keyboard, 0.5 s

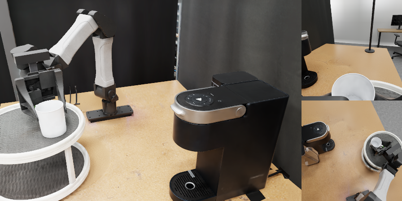R -269 371 645, 58 5 -81, -81 1 -58, 74. Camera 603, 1 45 89, 100 -1 0

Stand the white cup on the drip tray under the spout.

> d2 s2
